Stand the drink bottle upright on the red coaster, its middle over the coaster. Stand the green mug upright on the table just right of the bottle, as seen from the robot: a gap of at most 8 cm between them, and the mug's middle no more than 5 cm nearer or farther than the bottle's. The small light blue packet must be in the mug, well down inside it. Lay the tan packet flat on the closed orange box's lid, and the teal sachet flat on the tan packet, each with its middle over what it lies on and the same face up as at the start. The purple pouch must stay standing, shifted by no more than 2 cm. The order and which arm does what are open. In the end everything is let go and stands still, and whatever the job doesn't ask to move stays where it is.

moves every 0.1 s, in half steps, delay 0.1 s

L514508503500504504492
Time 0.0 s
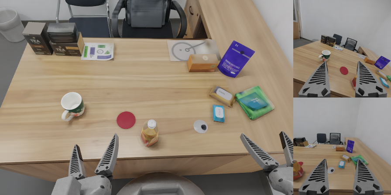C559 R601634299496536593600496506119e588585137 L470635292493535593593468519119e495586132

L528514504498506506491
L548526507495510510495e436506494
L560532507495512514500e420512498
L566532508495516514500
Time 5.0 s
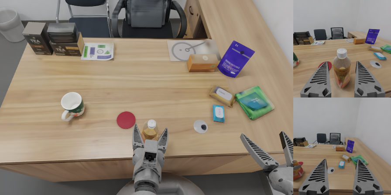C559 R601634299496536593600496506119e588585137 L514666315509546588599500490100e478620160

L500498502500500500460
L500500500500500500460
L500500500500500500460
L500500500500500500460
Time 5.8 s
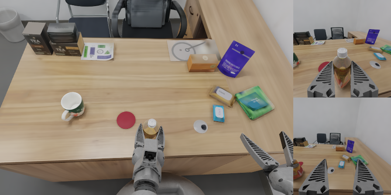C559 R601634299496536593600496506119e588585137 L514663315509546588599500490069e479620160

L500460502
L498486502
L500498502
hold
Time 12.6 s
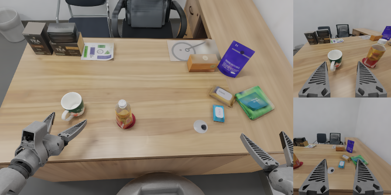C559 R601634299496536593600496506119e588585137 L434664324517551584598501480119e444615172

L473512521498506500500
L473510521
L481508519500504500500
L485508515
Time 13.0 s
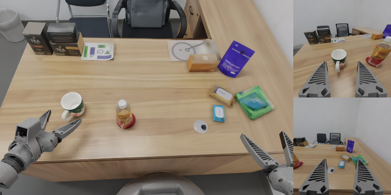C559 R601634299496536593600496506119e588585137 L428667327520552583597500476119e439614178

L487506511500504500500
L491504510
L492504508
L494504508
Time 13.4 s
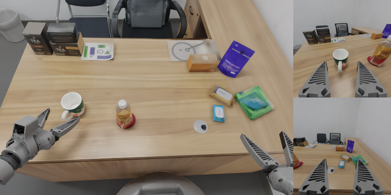C559 R601634299496536593600496506119e588585137 L426669329521552583597500475119e437614180

L494504508500502500500
L492504508
L492504506
L496502504
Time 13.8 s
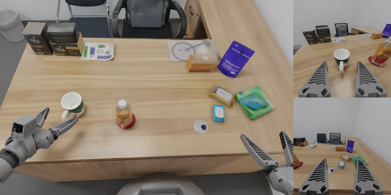C559 R601634299496536593600496506119e588585137 L425669330522552582597500474119e436614182

hold
hold
hold
L504504506
L505508514
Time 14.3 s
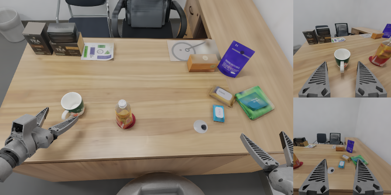C559 R601634299496536593600496506119e588585137 L425670330522552582597500474119e436614183

L506518530500502500500
L510524545
L507522548
L506516542
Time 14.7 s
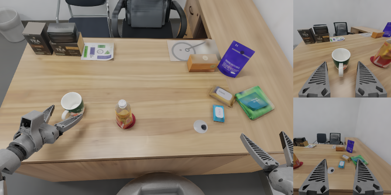C559 R601634299496536593600496506119e588585137 L428675337523553582596500472119e436615189

L504512534
L501506522
L499506518
L501508518498500500500
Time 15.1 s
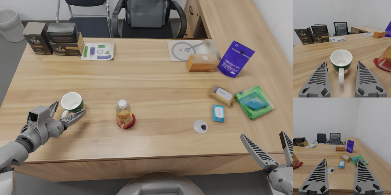C559 R601634299496536593600496506119e588585137 L429677342523552582596500473119e436616194

L501508516
L499506514
L501506512
L499504512
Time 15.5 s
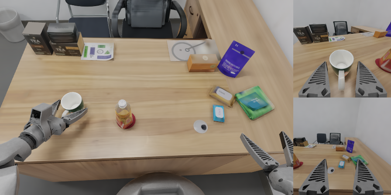C559 R601634299496536593600496506119e588585137 L430679345524553581596500472119e436616197

L499504510
L499504510
L499504510
L500502506
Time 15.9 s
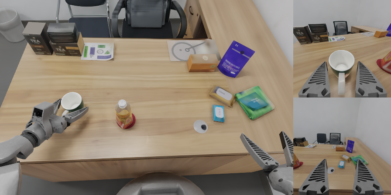C559 R601634299496536593600496506119e588585137 L430680347524553581596500472119e436617199

hold
hold
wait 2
L500500502500500500460
L500500500500500500460
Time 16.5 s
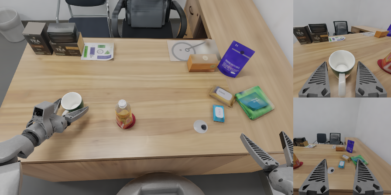C559 R601634299496536593600496506119e588585137 L430680347523553581596500472110e436617199

L498500500500500500460
L500500500500500500460
L500500500500500500460
L500500500500500500460
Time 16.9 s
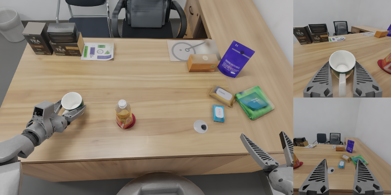C559 R601634299496536593600496506119e588585137 L430680347523553581596500472094e436617199

L500490500
L500480500
L498458500
L500442498
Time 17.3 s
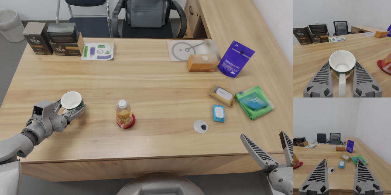C559 R601634299496536593600496506119e588585137 L430677347523553581596500473094e435617199

L502460498
L502486498
hold
hold
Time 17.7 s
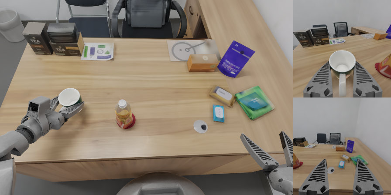C559 R601634299496536593600496506119e588585137 L430672347523553581596500473094e435616197

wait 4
L515500487
L527500475
L542506460
L551506451
L555508445
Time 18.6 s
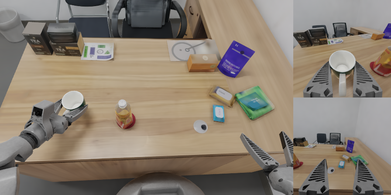C559 R601634299496536593600496506119e588585137 L436671342523553582596500472094e437617192

L536508462
L534508462
L542504456
L553506447
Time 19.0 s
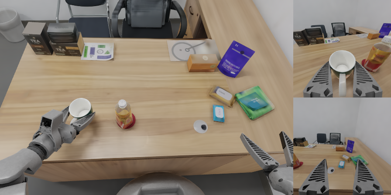C559 R601634299496536593600496506119e588585137 L445671334524553582596500472094e441618183

L536508462
L538508460
L545506454
L555508445
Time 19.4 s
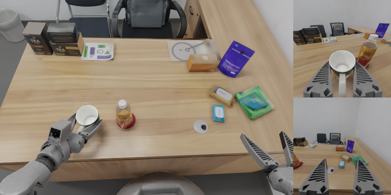C559 R601634299496536593600496506119e588585137 L453671325524553582596500472094e446617174

L536508462
L538504462
L547502454
L555504447
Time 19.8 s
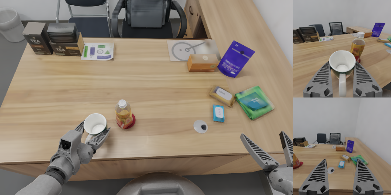C559 R601634299496536593600496506119e588585137 L462672317524553581596500472094e451615165

L536506462
L536504462
L544502456
L555502447
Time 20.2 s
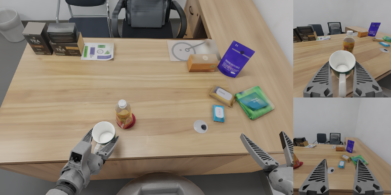C559 R601634299496536593600496506119e588585137 L471672308524553581596500472094e456612157

L534504462
L538504466
L552502467
L562500461502500500490
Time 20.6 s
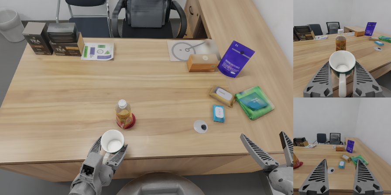C559 R601634299496536593600496506119e588585137 L480672301524553581596500472094e461608149

L540500472
L542502494
L557500515
L567498524
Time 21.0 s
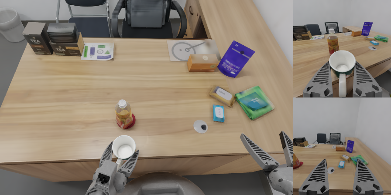C559 R601634299496536593600496506119e588585137 L491673297524553581596500472094e465606146

L539496518
L526496535
L531498556
L538494568
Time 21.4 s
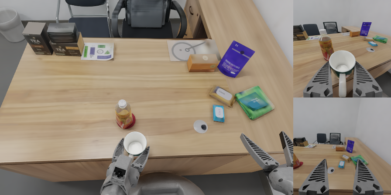C559 R601634299496536593600496506119e588585137 L501673302524553581596500472094e467611151

L523494549
L521494551
L529498562
L532494574
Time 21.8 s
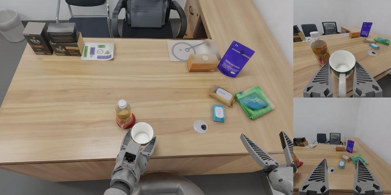C559 R601634299496536593600496506119e588585137 L507673312524553581596500472094e468619161

L519492555
L519494555
L527500560
L527496562
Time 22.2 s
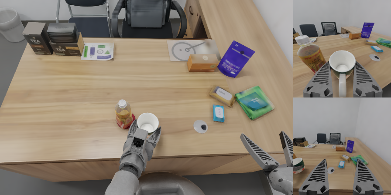C559 R601634299496536593600496506119e588585137 L512674322524553581596500472094e471626172

L519494551
L510494533
L507506522
L507516516
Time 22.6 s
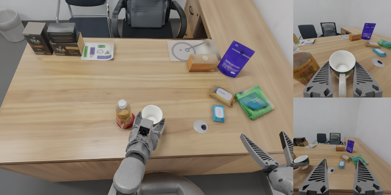C559 R601634299496536593600496506119e588585137 L516674330524553581596500472094e473629181

L507514516
L507510514
L505508512
L505506510
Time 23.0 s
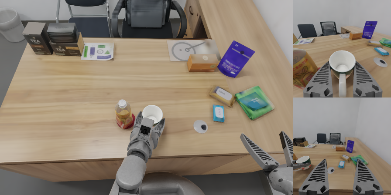C559 R601634299496536593600496506119e588585137 L517677332523553581596500472094e473630183

L505504510
L505502510
L507502510
L507504510
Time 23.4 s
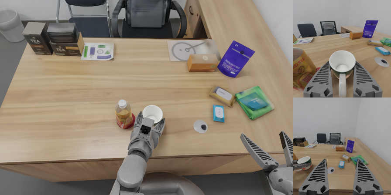C559 R601634299496536593600496506119e588585137 L517679333523553581596500472094e474630184

L506500508
L504498504
L504498502
L504498504
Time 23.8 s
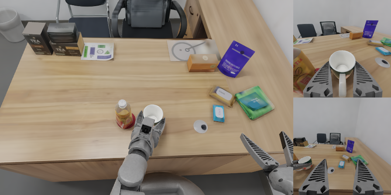C559 R601634299496536593600496506119e588585137 L518680334523553582596500472094e474631184

L504498502
hold
hold
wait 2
R502506508498496500481 L500500502502500500527
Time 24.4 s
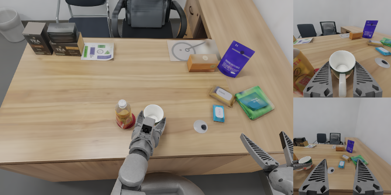C559 R601634299496536593600496506119e588586137 L518680334524553582596500472094e474631184

R505512518496494498481 L500500502502500500527
R508524540494488496492 L498502500500500500525
R509530557492482496500 L498506496498500500505
R506520544494486498500 L498504496
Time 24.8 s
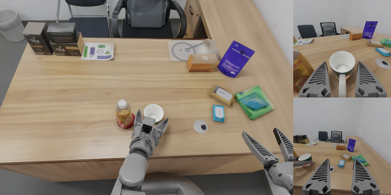C559 R602638304491540591599495512099e593595142 L518679334524552582596500472119e474631184

R505518548494486498500
R509532557490480495500
R509526553492484496500
R511524555494484496500 L497494490
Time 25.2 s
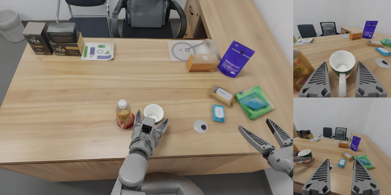C559 R604644313482546587597493524099e604612157 L518679334524552582596500472119e474630184

R513532559490480495500e585546593 L495488482
R513526553492482494500e576532582 L495490482
R513522553494482494500 L488482465
R515528555490482495500 L483470447
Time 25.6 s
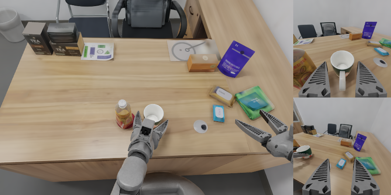C559 R605651323472552581593493536099e618620173 L517677331524552582596500472119e473629181

R517524553492484496500 L485472445
R515522553492484494500 L479474445
R509526555492482494500 L471472442
R511524553492482496500 L473474444
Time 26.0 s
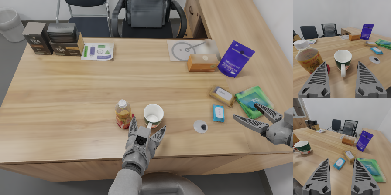C559 R608657332465558574588493547099e630621189 L513670321523552582596500472119e471625171

R513522555492482496500 L469478444
R513524557492482496500 L461478444
R513520557494482494500 L463478448
R515518559494482494500 L465478448
